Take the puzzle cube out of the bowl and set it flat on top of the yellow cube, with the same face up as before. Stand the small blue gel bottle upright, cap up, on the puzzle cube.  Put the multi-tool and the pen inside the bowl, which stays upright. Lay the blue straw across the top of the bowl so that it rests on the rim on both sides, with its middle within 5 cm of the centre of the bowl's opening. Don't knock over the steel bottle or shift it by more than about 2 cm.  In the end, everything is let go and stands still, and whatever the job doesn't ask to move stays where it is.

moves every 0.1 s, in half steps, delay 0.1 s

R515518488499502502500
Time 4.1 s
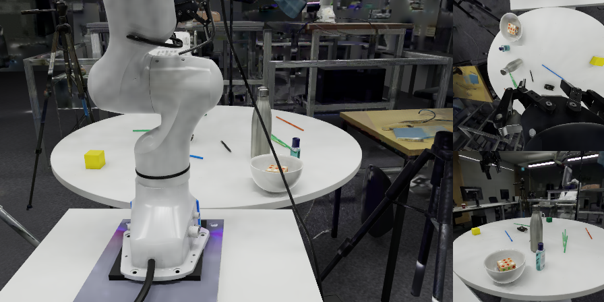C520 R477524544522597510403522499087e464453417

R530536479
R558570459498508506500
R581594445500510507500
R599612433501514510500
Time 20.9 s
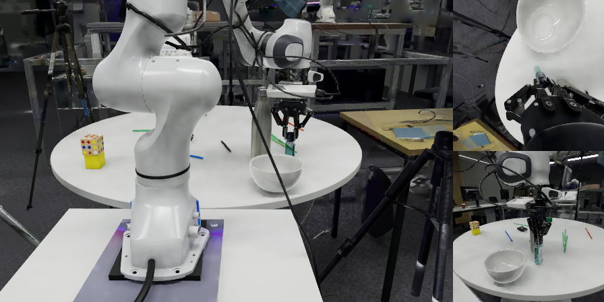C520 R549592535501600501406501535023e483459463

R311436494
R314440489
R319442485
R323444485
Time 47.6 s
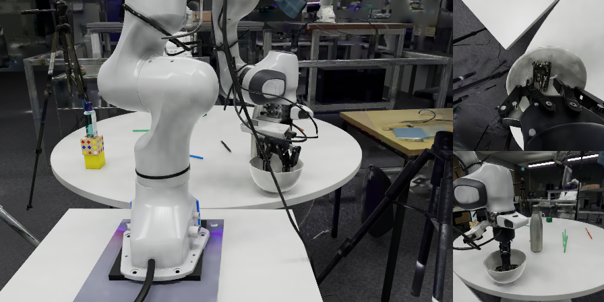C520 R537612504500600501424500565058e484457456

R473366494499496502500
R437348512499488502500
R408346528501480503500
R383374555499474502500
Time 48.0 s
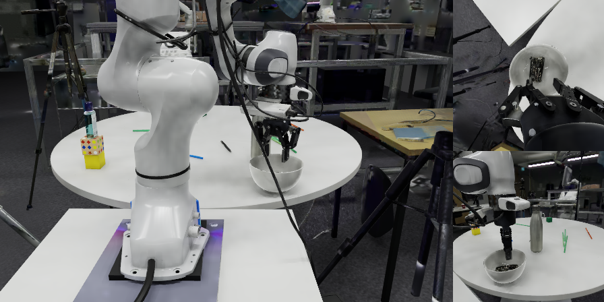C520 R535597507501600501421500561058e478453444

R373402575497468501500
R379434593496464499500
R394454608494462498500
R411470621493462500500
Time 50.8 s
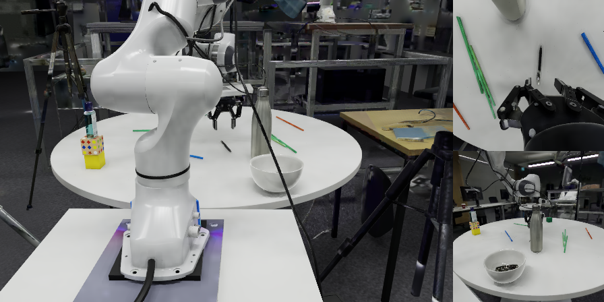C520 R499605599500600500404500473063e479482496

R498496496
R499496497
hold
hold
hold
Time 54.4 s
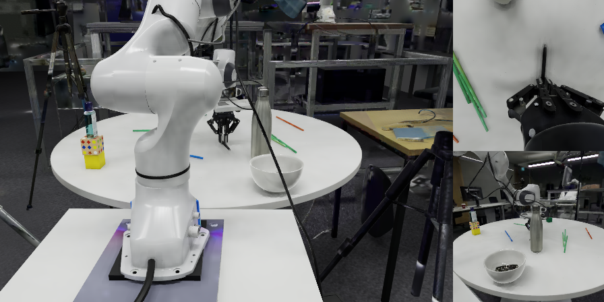C520 R497618599499600501404500473011e479488500

R414416346
R443416320
R471416302
R510420299
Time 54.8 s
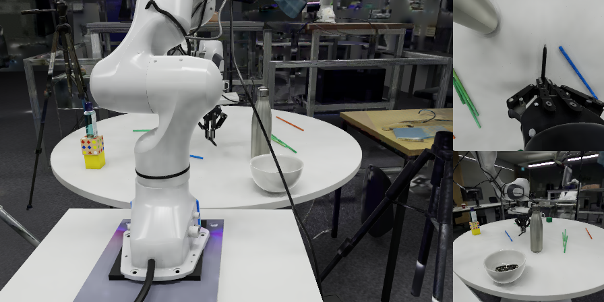C520 R486609583499600500404499473011e475474489

R537422300
R566428307
R584434316
R598444328
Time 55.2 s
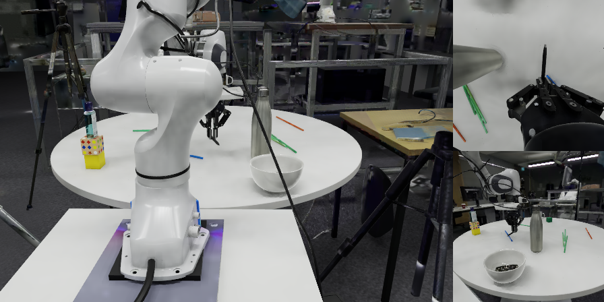C520 R491600558500600499403500474011e473461471

R602450337
R605458346
R607464355
R610474361
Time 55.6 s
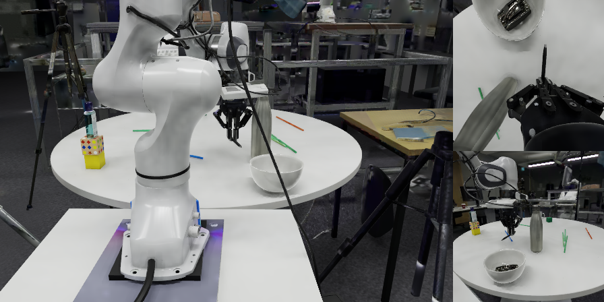C520 R508595537500600498403500475011e474455455

R612480365
R603492379
R594498389503494499490
R568508418503494499490
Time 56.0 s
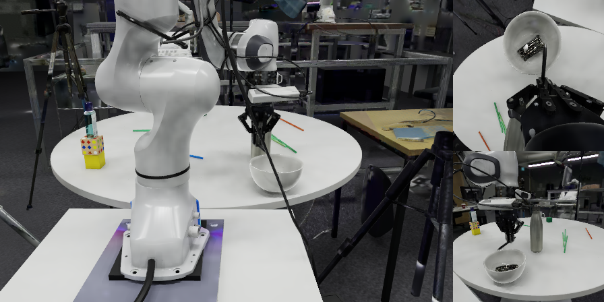C520 R527594518500600499403499476011e475453446

R548516438503494499490
R523512465
R509508479
R502502489
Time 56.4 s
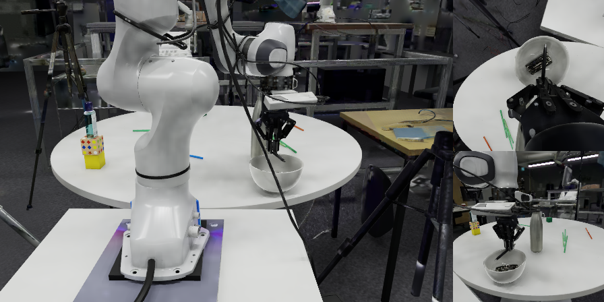C520 R534596510500600499403500475011e477453444

R501500491
R500498493
R500498493
R500498493
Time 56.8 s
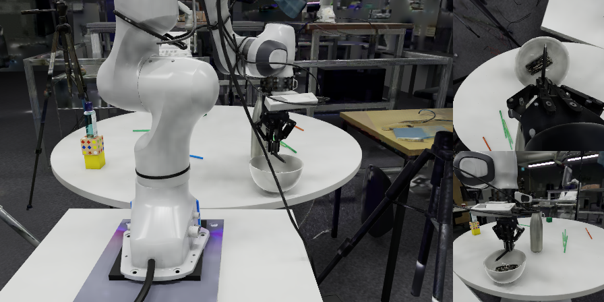C520 R534596509500600499403500474011e477453444

R500498493
R498496496
R496496499
R494494501
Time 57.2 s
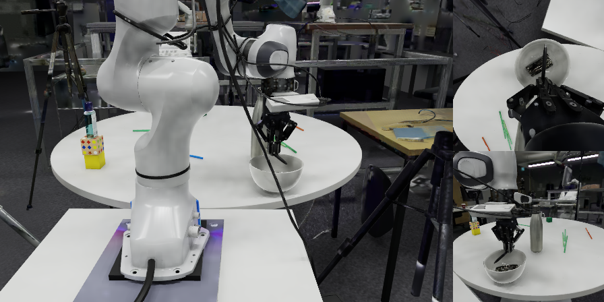C520 R535596508500600499404500473011e477453444

R496496502
R497496501
hold
hold
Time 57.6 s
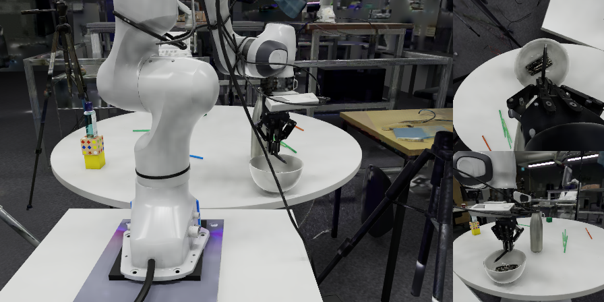C520 R535596508500600500404500473011e477453443

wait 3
R503516499
R504532498
R506544499
R506554499
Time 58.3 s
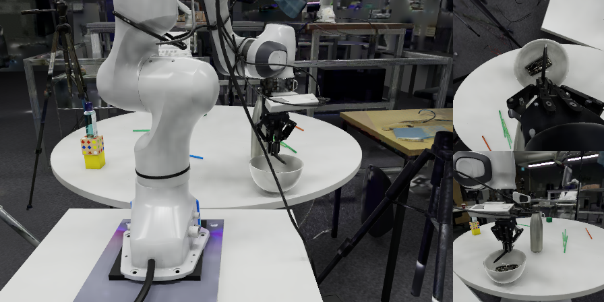C520 R534597508500600500404500473011e477453444

R505552503
R507548504
R506534506
R506522506
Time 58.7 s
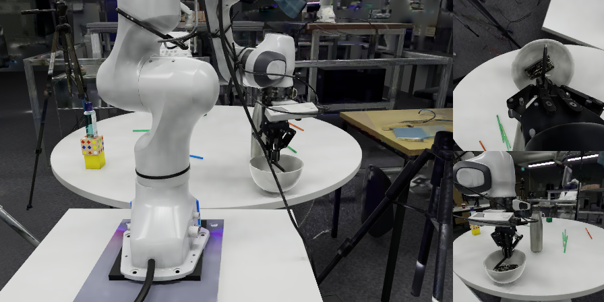C520 R534603507501600500404500473011e479454448

R506514509502502501519
R506508509502502501519
R506508509502502501518
R505508508502502501510
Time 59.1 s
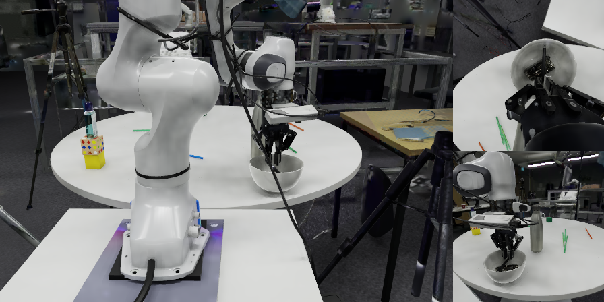C520 R535604507500600500404500473024e480454450

R505480508
R503452507
R476418522499486502500
R448390533497472501500
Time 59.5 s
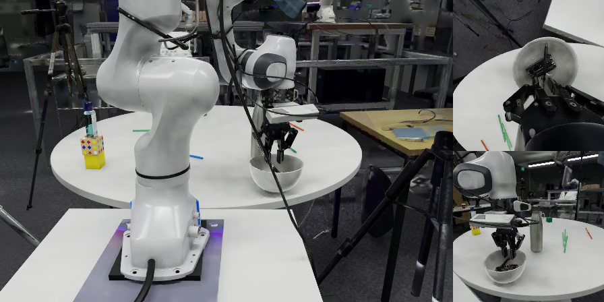C520 R535602508501600501404501473030e479454449

R407400561497456501508
R377422582497444501508
R361458596496432499510
R359486599494426498500
